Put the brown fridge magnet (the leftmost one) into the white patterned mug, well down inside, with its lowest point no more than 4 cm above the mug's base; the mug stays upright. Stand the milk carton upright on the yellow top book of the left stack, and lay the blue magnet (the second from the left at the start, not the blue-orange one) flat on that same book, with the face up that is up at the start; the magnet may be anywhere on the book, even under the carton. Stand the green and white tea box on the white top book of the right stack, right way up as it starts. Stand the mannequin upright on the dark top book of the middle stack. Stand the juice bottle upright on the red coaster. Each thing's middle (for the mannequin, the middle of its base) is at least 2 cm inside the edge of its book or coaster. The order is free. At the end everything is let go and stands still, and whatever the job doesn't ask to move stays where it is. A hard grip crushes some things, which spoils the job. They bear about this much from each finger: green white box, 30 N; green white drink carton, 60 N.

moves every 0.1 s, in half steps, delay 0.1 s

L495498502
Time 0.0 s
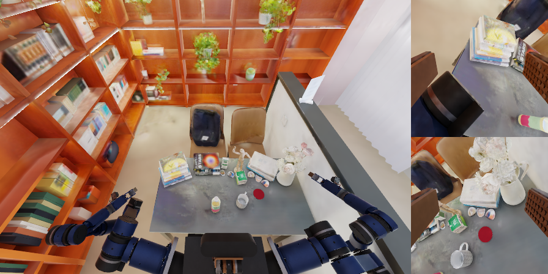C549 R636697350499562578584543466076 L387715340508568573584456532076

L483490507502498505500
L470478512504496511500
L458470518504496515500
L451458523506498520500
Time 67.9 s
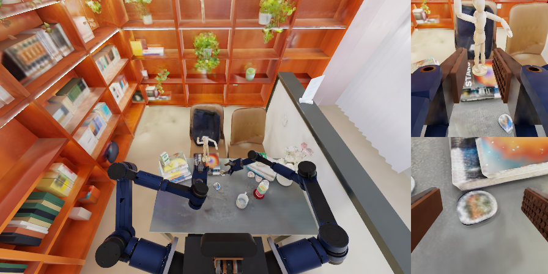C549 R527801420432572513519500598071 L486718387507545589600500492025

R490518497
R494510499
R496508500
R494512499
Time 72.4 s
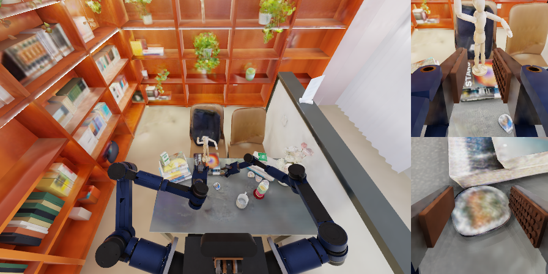C549 R522810419432572513518500598052 L486718387507545589600500492025

R545458495
R548460497
R544464497
R527480500
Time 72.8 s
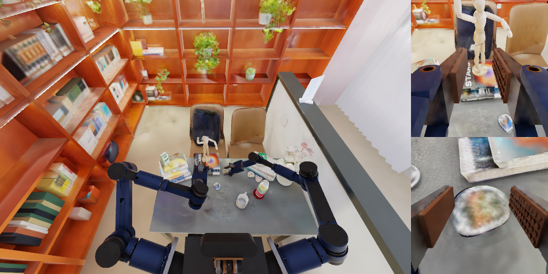C549 R530802417432572512518500598052 L486718387507545589600500492025

R508494502
hold
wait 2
R499496497500498500500
R493482488501490503500
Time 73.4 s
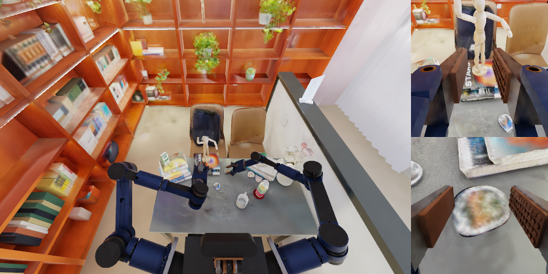C549 R532801418432572513518500598052 L486718387507545589600500492025

R483460476503480504500
R474440465505470507500
R468418456508462511500
R464400445508456515500
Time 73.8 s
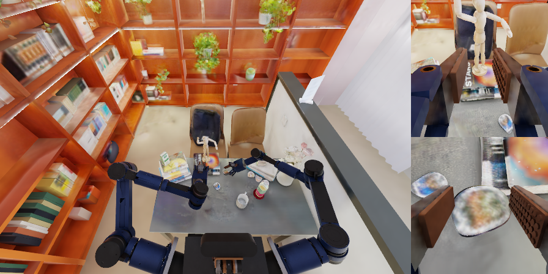C549 R527791410428569502499497600052 L486718387507545589600500492025

R465382439512450521500
R468368433515448525500
R473360427517448528500
R480356426520448532500
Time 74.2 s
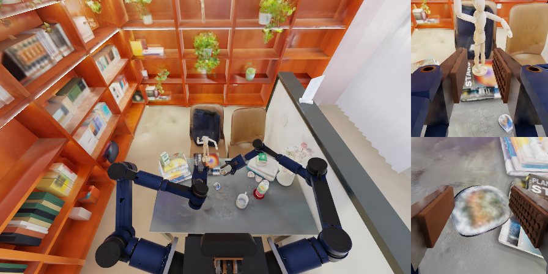C549 R520765395421557478463484592052 L486718387507545589600500492025

R488358428519450534500
R495364431519454534500
R504380437518460531500
R509400449516466528500
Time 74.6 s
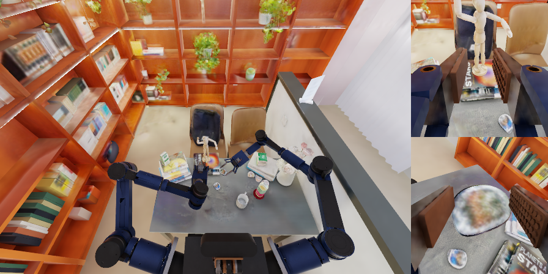C549 R519736379421542456440460569052 L486718387507545589600500492025

R509426462512476521500
R503458479507488512500
R502484492502496505500
hold
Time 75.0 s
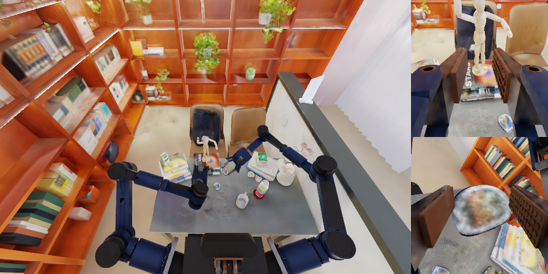C549 R520723373423536447436447556052 L486718387507545589600500492025

hold
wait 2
L503500499499502497500
L513504495495504487500
L525506490490506471500
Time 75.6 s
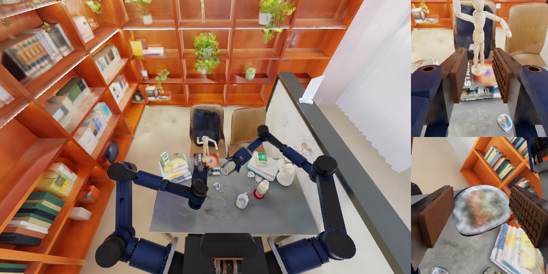C549 R520723372423536447436447556052 L487719387509546588600497491025

L535504479482510458500
L540502468480512450500
L542494458475512446500
L544488446471512444500
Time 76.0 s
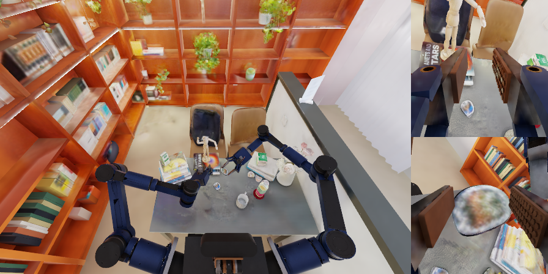C549 R520723372423536447436447556052 L496720381532551580592464486025

L541480438471512446500
L536478435472512451500
L529476441475510459500
L520478450481508471500
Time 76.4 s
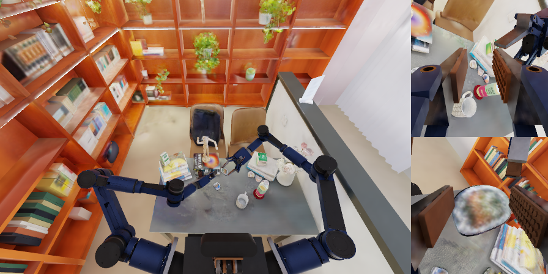C549 R520723372423536447436447556052 L505716367558549565570429491025

L510486469488504483500
L503494488496502494500
hold
hold
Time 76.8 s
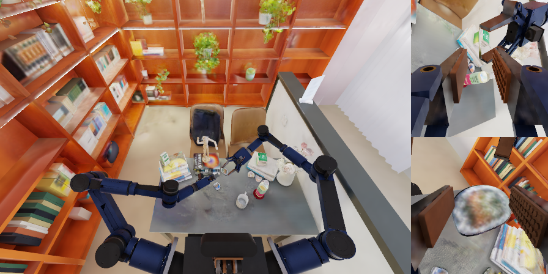C549 R520723372423536447436447556052 L507714362565547560562422494025

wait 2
L508504506
L515510514
L515514514
L516514512
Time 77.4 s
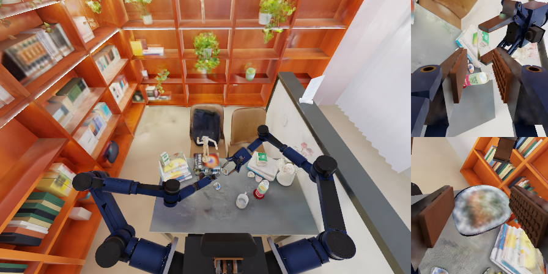C549 R520723372423536447436447556052 L508715364565546560561421494025

L516512512
L514512511
L513510511
L512508508
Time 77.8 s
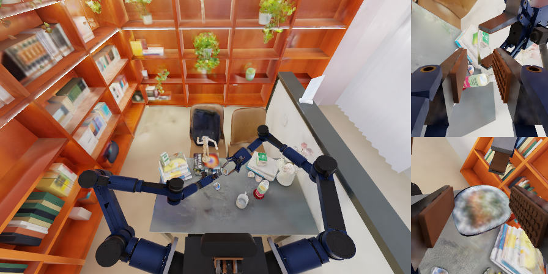C549 R520723372423536447436447556052 L512717366565547560561421494025

L512508508
L510508507
L508508506
L508506506
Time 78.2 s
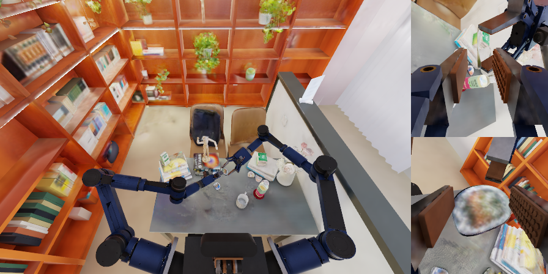C549 R520723372423536447436447556052 L514719368565547560561421494025

L508506506
L506504505
L505504504
L505504504
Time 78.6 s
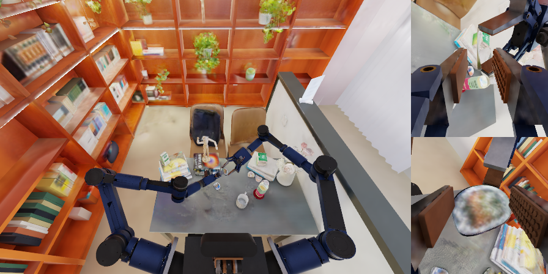C549 R520723372423536447436447556052 L515720369565547560561421494025

L505504503
L505504503
L505504504
L503502504
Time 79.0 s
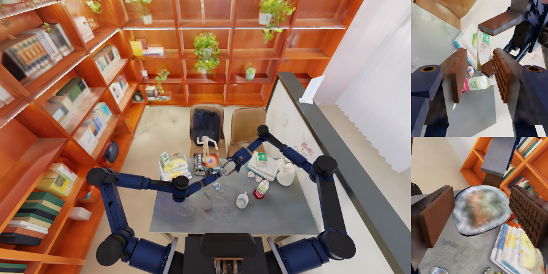C549 R520723372423536447436447556052 L516720370565547560561421494025

L504502502
hold
L502502501
L503502504
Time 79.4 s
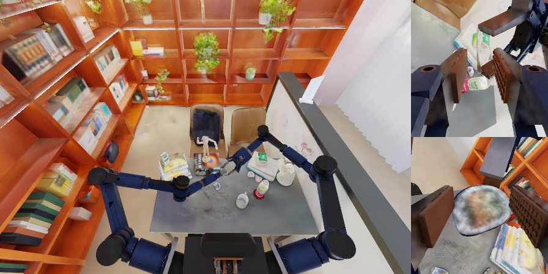C549 R520723372423536447436447556052 L517721371566547559561421494025

L503502504
L504502502
L504502502
L504502502
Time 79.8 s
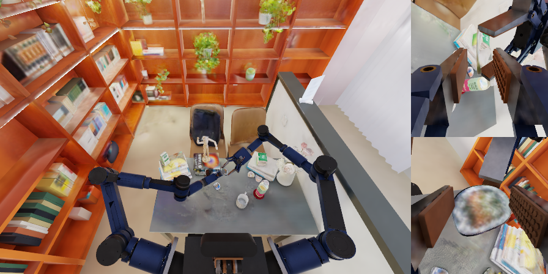C549 R520723372423536447436447556052 L517721371565547559561421494025

L504502502
L504504502
hold
L500500500498500499495
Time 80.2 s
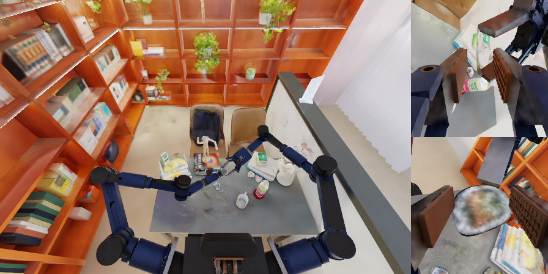C549 R520723372423536447436447556052 L518722372565547560561421494025

L500500500500500500495
L500500500500500500490
L500500500500500500490
L499500502500500500492
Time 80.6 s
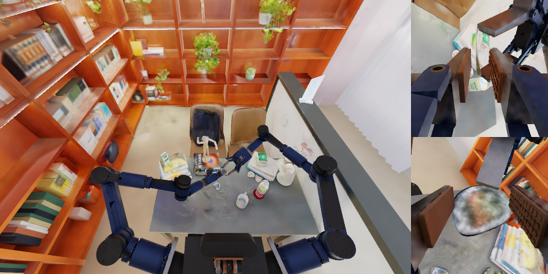C549 R520723372423536447436447556052 L518722372566547559561421494015

L500500500500500500494
L500500500500500500495
L500500500500500500495
hold
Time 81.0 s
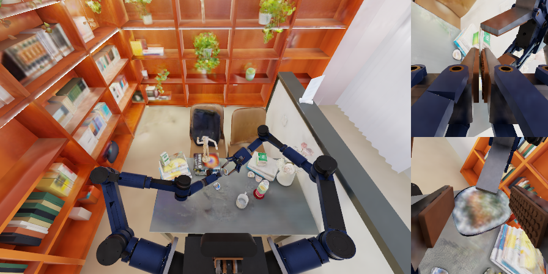C549 R520723372423535446436447556052 L518722372566547559561421494002

hold
hold
L500500500500500500505
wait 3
R500500500500498500517
R500500500500500500517
R499500502500500500513
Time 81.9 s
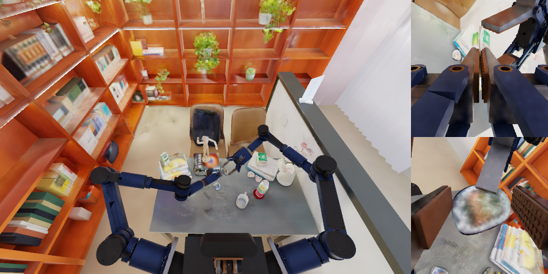C549 R520722372423535446436447556060 L518722372566547559561421494002

hold
hold
hold
hold
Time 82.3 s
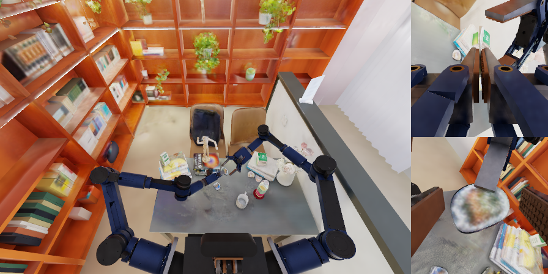C549 R520722373423535447437447556068 L518722372566547559561421494002

R508496506
R518492513
R522490515
R518492513
R538472514
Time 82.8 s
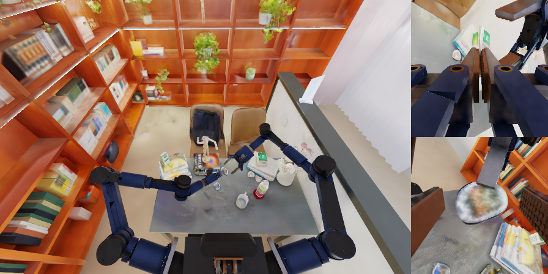C549 R524721375423535446436447556068 L518722372566547559561421494002

R557450514
R560430500
R554420480
R555414473
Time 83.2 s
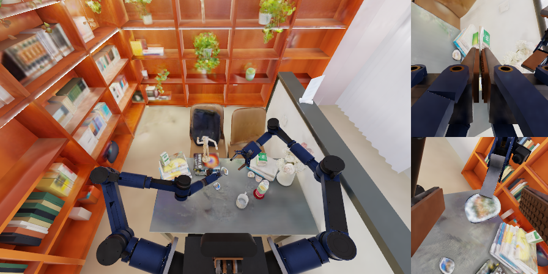C549 R534710375424535446436447556068 L518722372566547559561421494002

R555414473
R555414473
R556416471
R555416473
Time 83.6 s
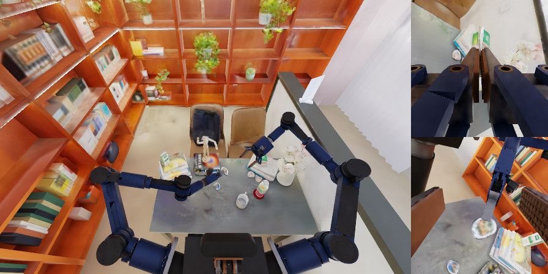C549 R546692369424535446436447556068 L518722372566547559561421494002

R555414473
R553416472
R551420473
R541436480
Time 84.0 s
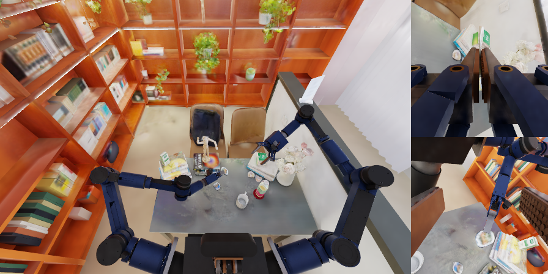C549 R557674363423535446436447556068 L518722372566547559561421494002

R532452484
R515476492
R503492499
hold
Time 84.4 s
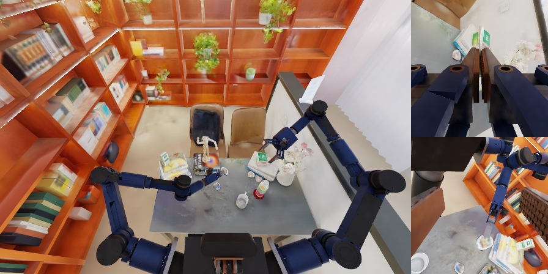C549 R563666360423535447437447556068 L518722372566547559561421494002

hold
hold
L504504502
L509518509494498504500
L517538515487494509500
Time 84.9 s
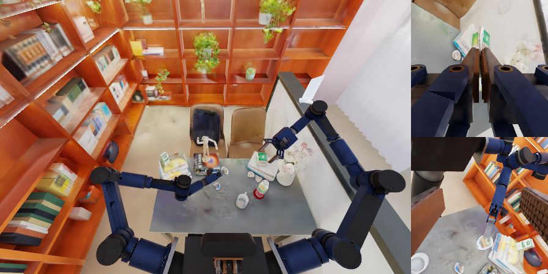C549 R563666360423535447437447556068 L519723373565547559562421495002

L526554519483490512500
L537570516480490515500
L544584506476492517500
L548594492472492517500
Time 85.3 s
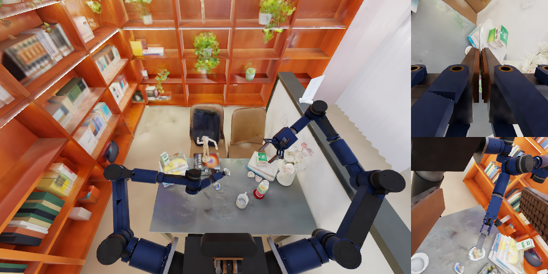C549 R563666360423535446437447556068 L525735376556561556569428509002

L553600477469492518500
L558602459466494519500
L560598445467496517500
L559590433468498516500
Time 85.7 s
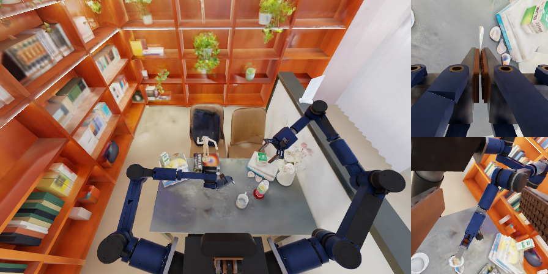C549 R563666360423535446437447556068 L536756371543580542577443528002

L554580424469498514500
L549566426471498510500
L541552433476500508500
L531538446484502506500
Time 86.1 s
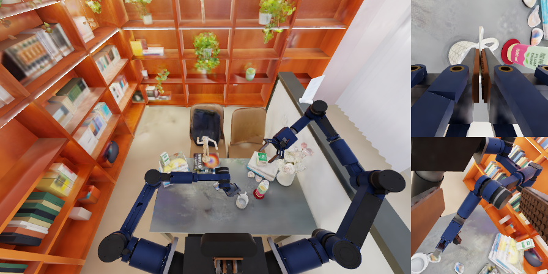C549 R563666360423535446437447556068 L546771357535591524581458540002

L518522467490502502500
L506508487
hold
hold
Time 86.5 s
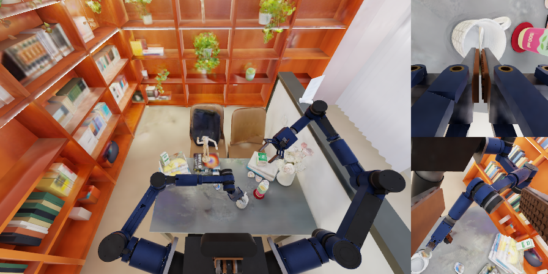C549 R563666360423535446437447556068 L550775351533593518582462542002

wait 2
L503510499
L507522499
L509526500
L508526502
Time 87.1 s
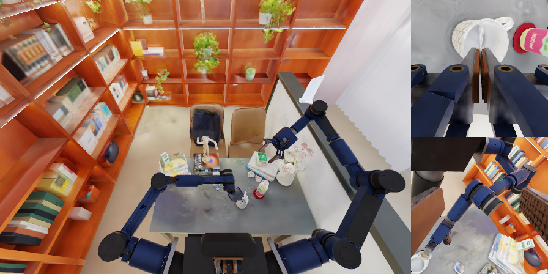C549 R563666360423535446437447556068 L550779351533593518582462543002

L507524503
L508524502
L510524503
L509526504
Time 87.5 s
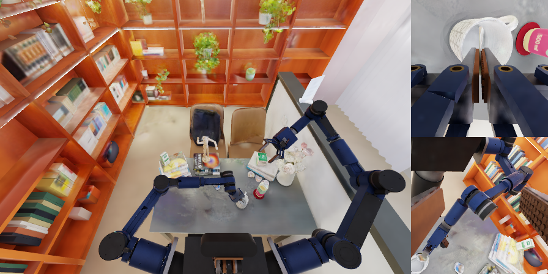C549 R563666360423535446437447556068 L552783352533593518582462543002

L507526503
L508524502
L506514501
L504512502
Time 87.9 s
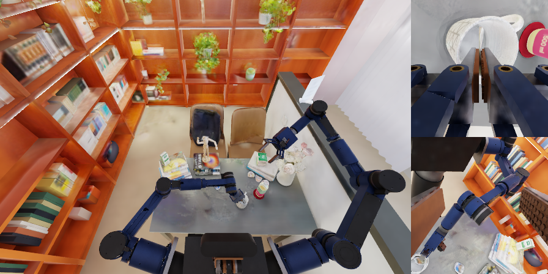C549 R563666360423535446437447556068 L554788353533593518582462543002

L505516503
L505516503
L506514501
L505514503
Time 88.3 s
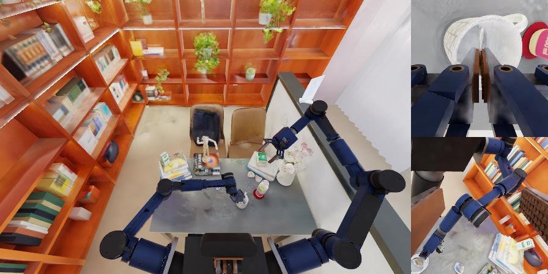C549 R563666360423535446437447556068 L555791353533593518582462543002

L504512502
L504510500
L503508499
L502506501
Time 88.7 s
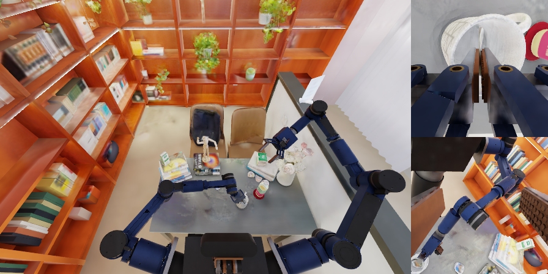C549 R563666360423535446437447556068 L556793353533593518582462543002

L504506502
L502508501
L502508501
L502506501
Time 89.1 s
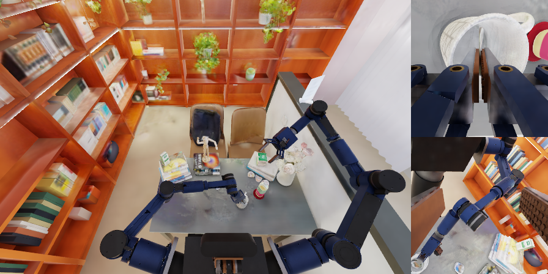C549 R563666360423535446437447556068 L556795354533593518582462543002

L503506499
L502504501
L502504501
L502504501
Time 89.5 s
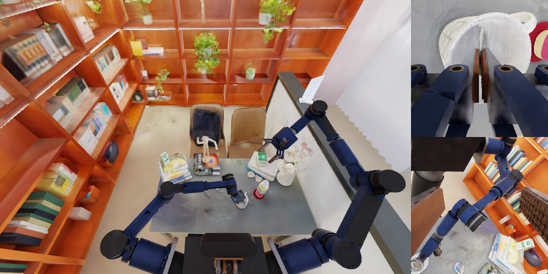C549 R563666360423535446437447556068 L556796354533593518582462543002

L502504501
L502504501
L502504501
L502506501
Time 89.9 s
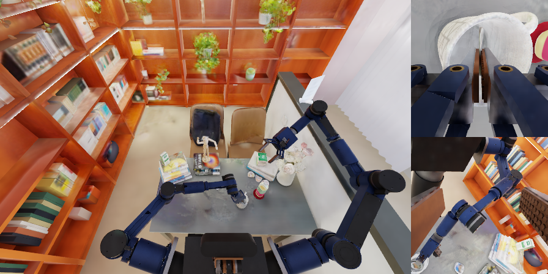C549 R563666360423535446437447556068 L557797354533593518582462543002

L502506501
L501504498
L501504498
L502504501
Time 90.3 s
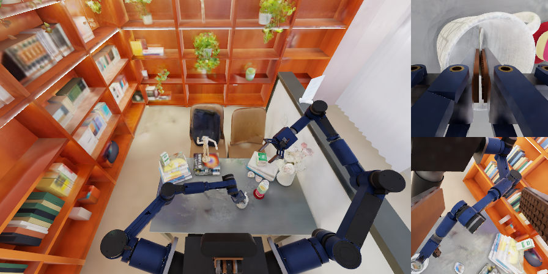C549 R563666360423535446437447556068 L557798354533593518582462543002

hold
hold
hold
hold
L500500500500500500514
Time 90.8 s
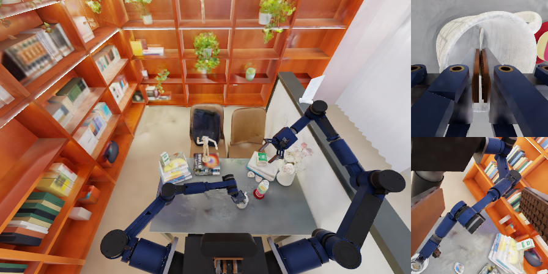C549 R563666360423535446437447556068 L557798354533593518582462543002

L500498500500500500511
L500500500500500500508
hold
hold
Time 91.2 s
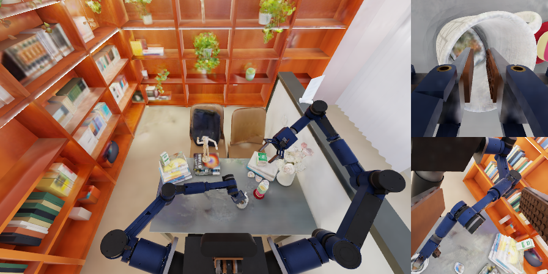C549 R563666360423535446437447556068 L557798354533593518582462543012

hold
L495484497
L489468495
L483452494
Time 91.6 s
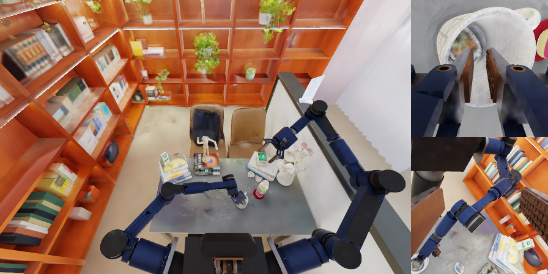C549 R563666360423535446437447556068 L557796353533593517582462542012

L479444492
L478440494
L479438492
L485452495502500501535
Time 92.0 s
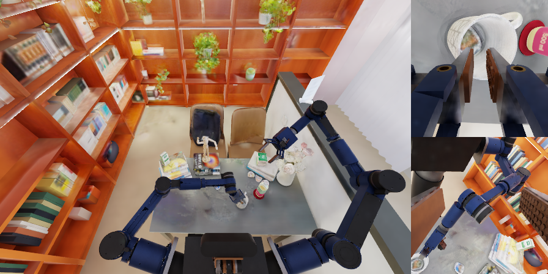C549 R563666360423535446437447556068 L553785351533593517582463542012

L490468497502500501535
L493476497500500500540
L492478498500500500530
L496488500500500500520
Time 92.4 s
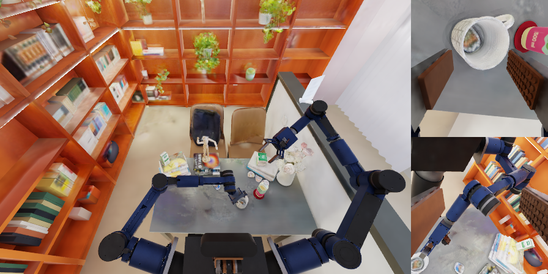C549 R563666360423535446437447556068 L550778350533593518583463542058

L500498500500500500508
hold
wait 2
L494504508502502501500
L481518526510508503500
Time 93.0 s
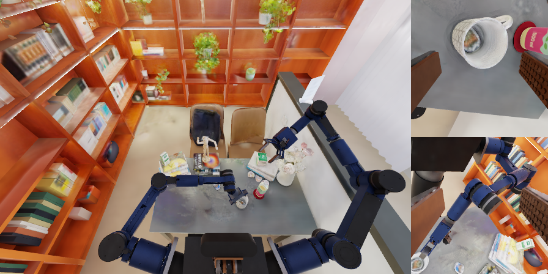C549 R563666360423535446437447556068 L550777351533593518583463542071

L461536548520518510500
L444552566526526515500
L432560581532532517500
L423564587534536521500
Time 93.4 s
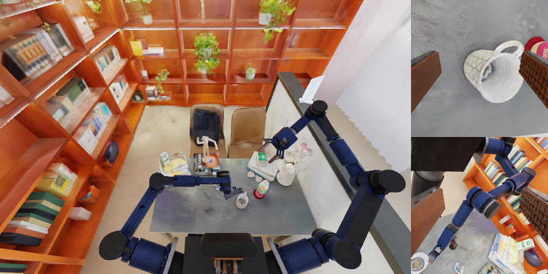C549 R563666360423535446437447556068 L541785362529591528591464521071

L417566584535538524500
L418564578534538525500
L420558570532536526500
L427548558530534526500
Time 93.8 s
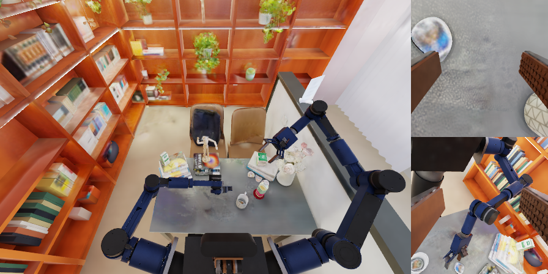C549 R563666360423535446437447556068 L524798380524586545597481485071

L440538546525528521500
L456528532517520515500
L474518516511512510500
L490508506505504504500
